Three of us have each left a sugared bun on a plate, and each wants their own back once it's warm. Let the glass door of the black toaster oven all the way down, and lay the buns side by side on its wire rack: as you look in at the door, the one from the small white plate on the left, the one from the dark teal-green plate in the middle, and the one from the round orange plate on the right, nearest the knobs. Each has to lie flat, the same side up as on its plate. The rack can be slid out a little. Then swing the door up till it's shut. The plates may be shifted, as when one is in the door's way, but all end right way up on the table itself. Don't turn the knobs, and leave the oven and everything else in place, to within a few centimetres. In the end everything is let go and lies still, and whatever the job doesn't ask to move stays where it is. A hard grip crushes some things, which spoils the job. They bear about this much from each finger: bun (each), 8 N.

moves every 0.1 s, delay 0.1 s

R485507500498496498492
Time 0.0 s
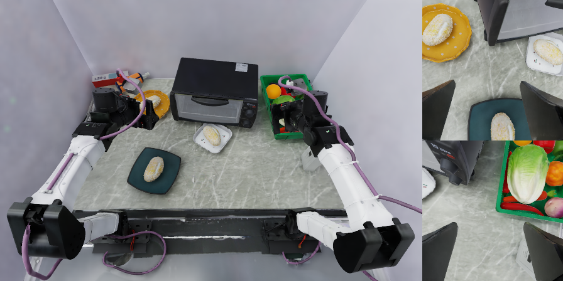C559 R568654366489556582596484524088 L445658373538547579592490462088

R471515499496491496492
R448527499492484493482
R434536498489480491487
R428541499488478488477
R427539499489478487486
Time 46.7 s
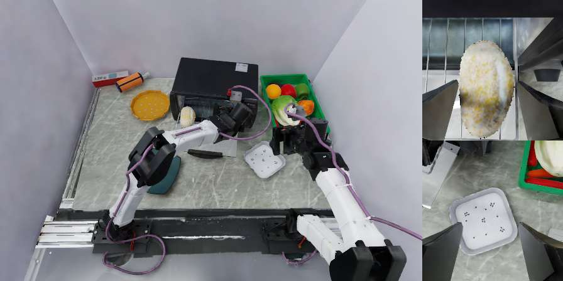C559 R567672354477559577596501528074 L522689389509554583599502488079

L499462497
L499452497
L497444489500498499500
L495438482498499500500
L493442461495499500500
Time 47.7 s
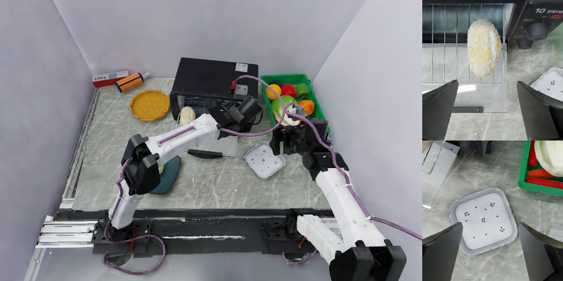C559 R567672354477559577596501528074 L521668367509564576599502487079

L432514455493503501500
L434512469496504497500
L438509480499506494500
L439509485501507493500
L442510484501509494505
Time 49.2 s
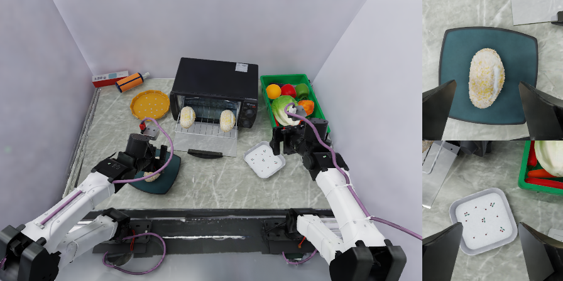C559 R567672354477559577596501528074 L448689341515572567597502476085

L507502497501508498500
L506502497501506498500
L506502498501505498500
L505501499501504498500
L504500500
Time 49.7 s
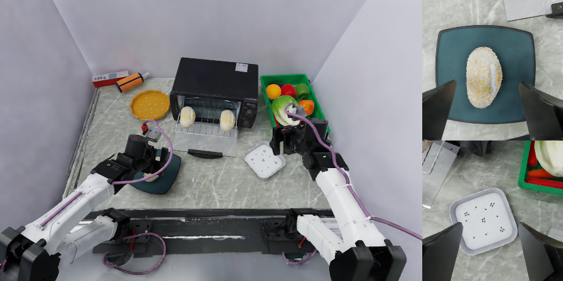C559 R567672354477559577596501528074 L450690340520572566595501470085

L502499500
hold
hold
hold
hold
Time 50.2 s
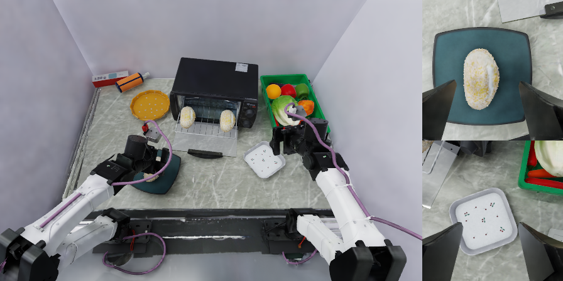C559 R567672354477559577596501528074 L451689340522571567595500468085

hold
L493508501499500501500
L487515501499502501500
L486524502
L490526502
L498524503501504500500
L502522504502503499500
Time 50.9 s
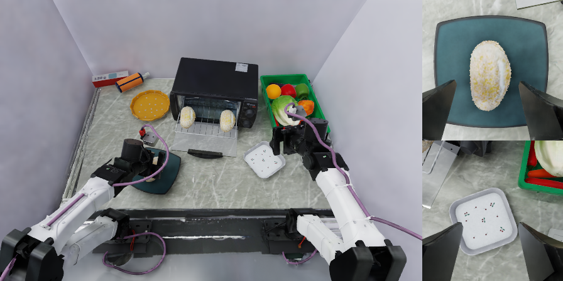C559 R567672354477559577596501528074 L446698339521573565595501468085

L503519506503502499500
L502518506503501499500
L502514507503501499500
L502512507503500499500
L502505507503500498500
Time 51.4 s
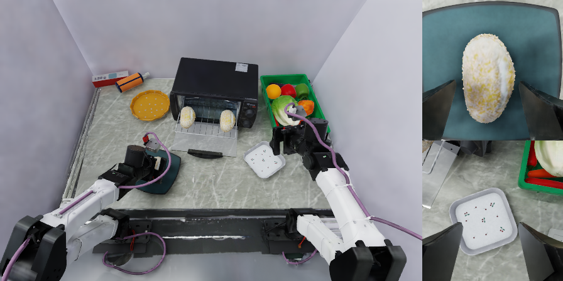C559 R567672354477559577596501528074 L446707338522574564594501466085

L502501506503500499500
L501498505
L501498504
L500500502
hold
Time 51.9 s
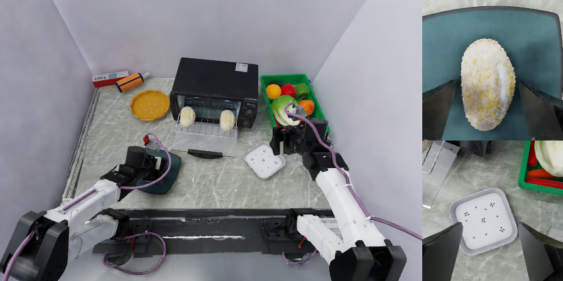C559 R567672354477559577596501528074 L447707340523572566594501466085

hold
hold
hold
hold
hold
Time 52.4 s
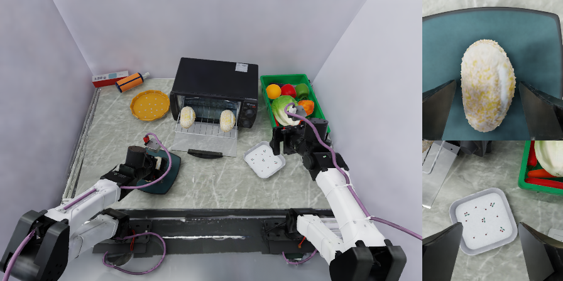C559 R567672354477559577596501528074 L447707340523572566594501466085

L500500500500500500471
L499500500500500500471
L499500500500500500478
hold
hold
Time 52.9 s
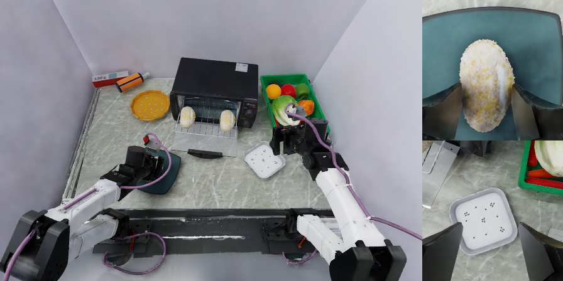C559 R567672354477559577596501528074 L446707340523572566594501466059

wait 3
L501486500
L501472500
L501449501
L503429504
L513424507500498499500
L521432505498496500500
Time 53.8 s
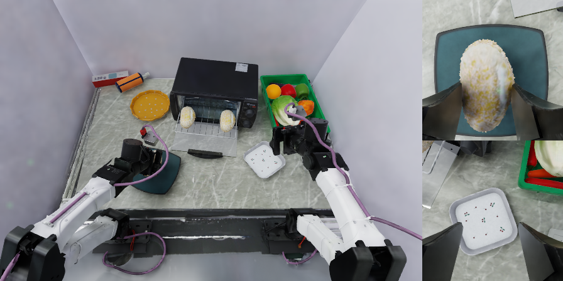C559 R567672354477559577596501528074 L448689343524568570594501466059

L537454508496493501500
L548470514497490501500
L553486522499485502500
L554489528502482501500
L555484534506480499500
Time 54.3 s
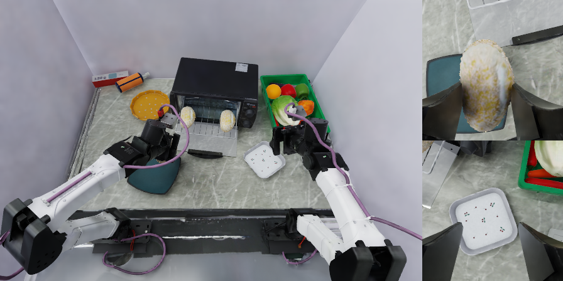C559 R567672354477559577596501528074 L468680348522573565594502467059

L558476539510479497500
L560474542512479496500
L561476540512480496500
L551478534511482496500
L540480527509484497500
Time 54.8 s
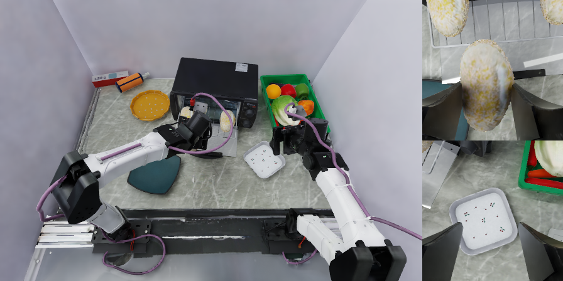C559 R567672354477559577596501528074 L494677362512567573598502482059

L519483516507488499500
L505485508505491500500
L496488502504493501500
L496489500503494502500
L497489500503495501500
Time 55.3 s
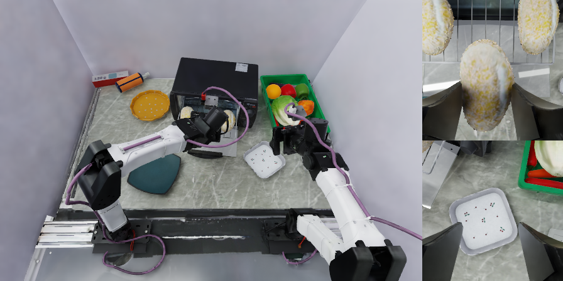C559 R567672354477559577596501528074 L499676365508565575599500489059

L498488500503496501500
L499490501503497501500
L499493500502498501500
L499496500
hold
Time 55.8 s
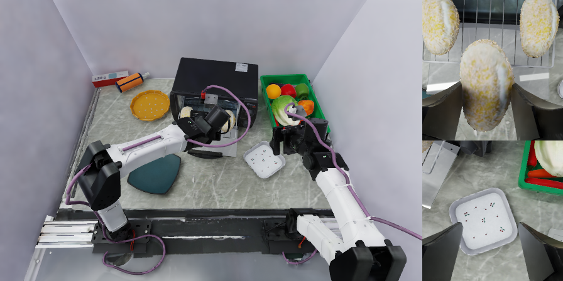C559 R567672354477559577596501528074 L499673366505563577600502492059

hold
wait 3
L502502512
L502504524
L502507537
L501511545
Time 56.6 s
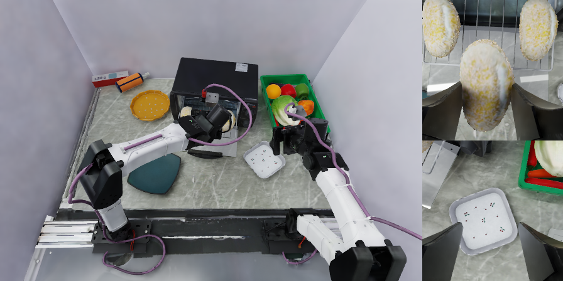C559 R567672354477559577596501528074 L500673369503563578600503493059

L501512549
L504510548500503498500
L507511543501504497500
L508514538501504497500
L507518528500504498500
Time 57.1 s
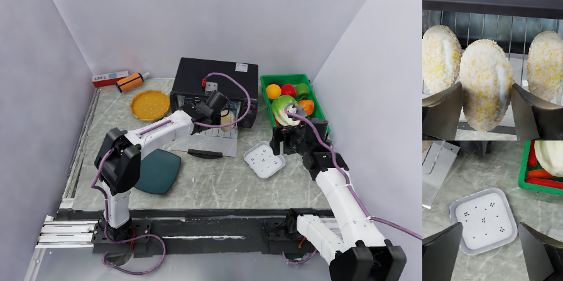C559 R567672354477559577596501528074 L499678385501563577600504496059

L507520521500504498500
L507520514500504497500
L506519511501504497500
L504520509501503497500
L502525507500503498500
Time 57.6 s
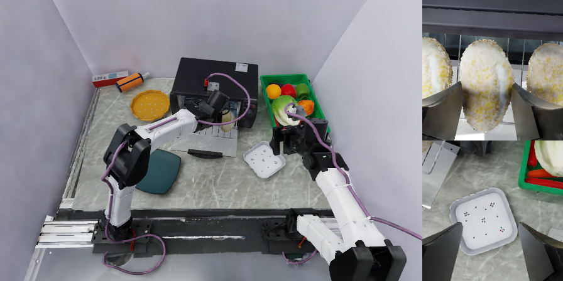C559 R567672354477559577596501528074 L501683390503562578600502494059

L500525504
L498521503498502499500
L498515503
L498511503
L497511503
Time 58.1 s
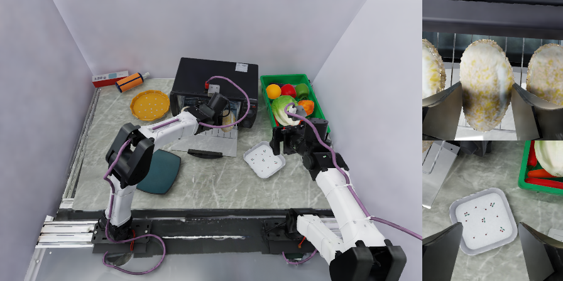C559 R567672354477559577596501528074 L502686390503562578600502494059

L497512502
L497511502
L499508500
L501504500
L501504499
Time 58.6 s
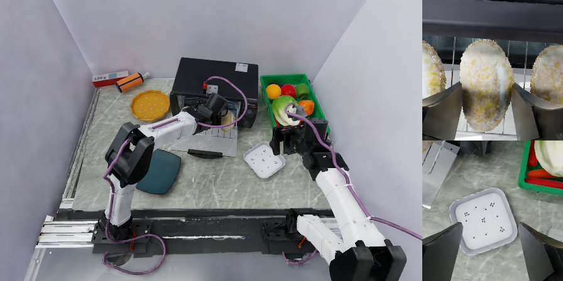C559 R567672354477559577596501528074 L501688391505563578600501493059

L500504498
L500503498
L500503498
L500503498
L500503498
L500503498
L500503498
L499503498
L499503498
L499503498
L500503498
L499502498
L499502498
L499502498
L499502498
L499502498499501501513
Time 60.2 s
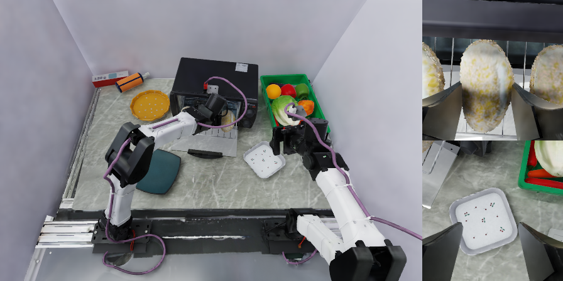C559 R567672354477559577596501528074 L501689392505562578600501493059

L499502498499501501513
L499501499500500501511
L501494502
L501494502
L499495503
L499482502
L499470501
L500457500
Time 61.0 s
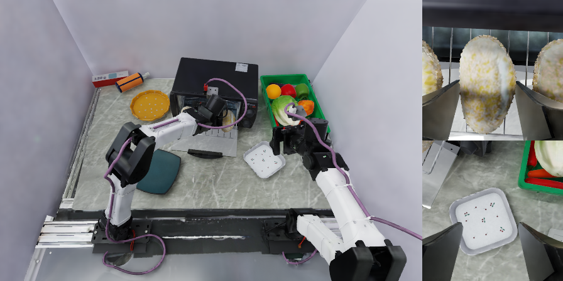C559 R567672354477559577596501528074 L500690390505565576600502492071

L501444501
L501436495504499498500
L500434487503499497500
L497447467502499498500
L498455452501499497500
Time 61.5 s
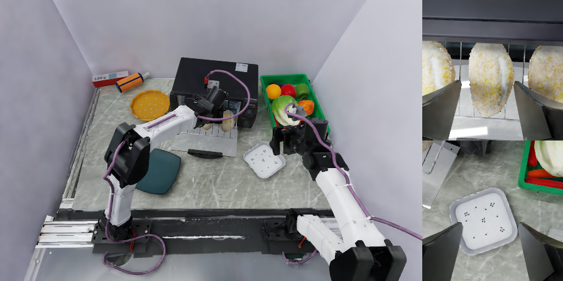C559 R567672354477559577596501528074 L500680388503568573600505492071

L498467443502499496500
L495480439502498497500
L493500450505497497500
L493514461509496497500
L496525479514496495500
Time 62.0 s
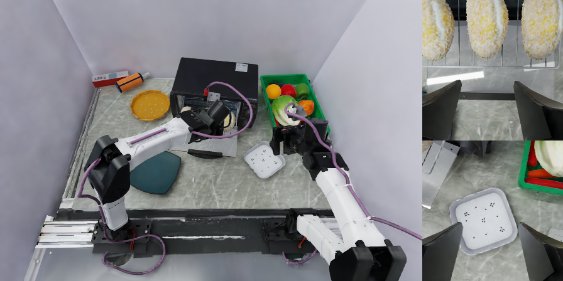C559 R567672354477559577596501528074 L498680364504571571599506488071

L502527495519496493500
R490503498499505508500 L509521508521497490500
R480506496497511516500 L513514515522497488500
R470510494495517525500 L516506521519497488500
R463516492492521531500 L516506523516497490500
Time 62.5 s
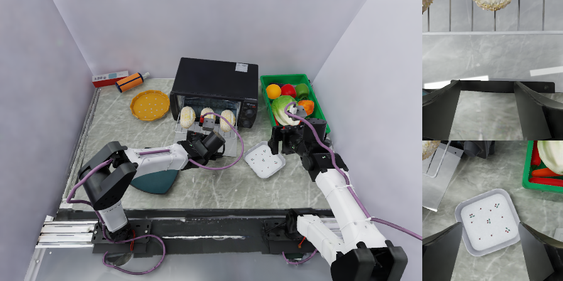C559 R563672353475558578597511523074 L495699359504563578599507489071

R463518492491524534500 L515501527514498493500
R464517494491527536500 L509500528512499496500
R465515495492528537500 L504499532510499499500
R465513496492529537500 L502498535510499499500
R466512497492530538505 L501496542510499499500
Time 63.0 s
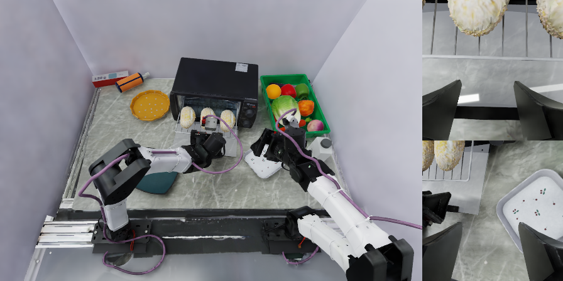C559 R547678349472557577588548496074 L500700368507552585600501490071

R466511498492531538505 L503495546510499499500
R467512499492531538506 L506493548510500499500
R468513500492531538500 L508491549511501499500
R468513500492532538500 L508490548511502499500
R469513501492532537500 L507488547511502499500
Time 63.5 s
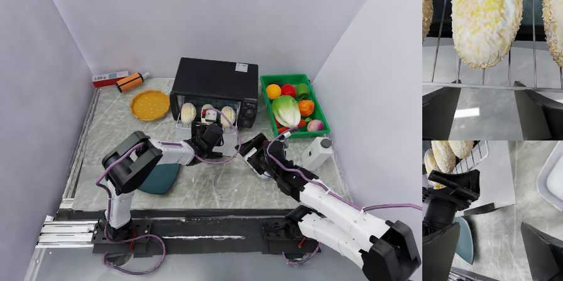C559 R532682345471554579555577468081 L500701383506543590600502492071

R474510502493530534500 L507486543509501499500
R480507503495528531500 L507484539507501498500
R492503505498522522500 L507482535506501498500
R500501506499516514500 L506481533505501497500
R507502506500511507500 L505480526505500497500
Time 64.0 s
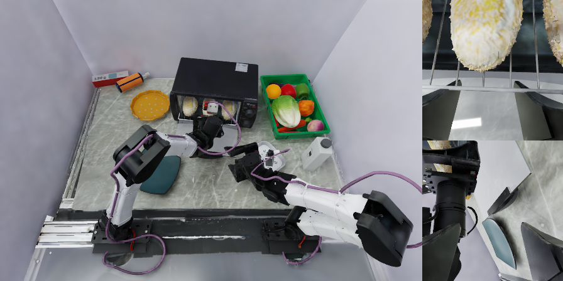C559 R521685345473552581519586452081 L501702394507540591599505491071

R508504503500507503500 L505480520505500497500
R508507501500505500500 L504481514505500496500
R507508500500504499500 L504480512505500496500
R507508500500503498500 L504480512505500496500
R504506499 L504480512505499496500
